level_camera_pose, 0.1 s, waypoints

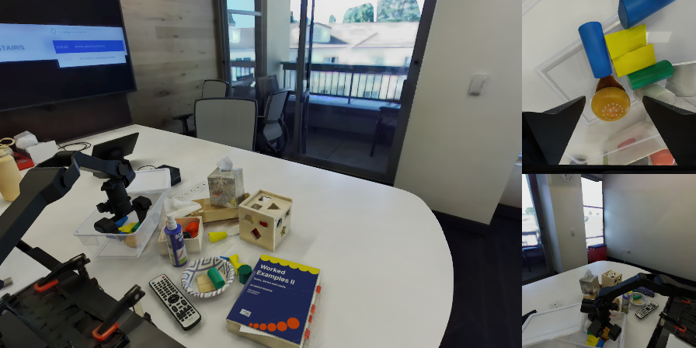R -467 594 786, 7 100 3, 49 -6 87, 86. Camera 640, -1 43 90, 100 1 0
R383649446507600503549494587086

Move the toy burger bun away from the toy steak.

R384649447507600503549494587085
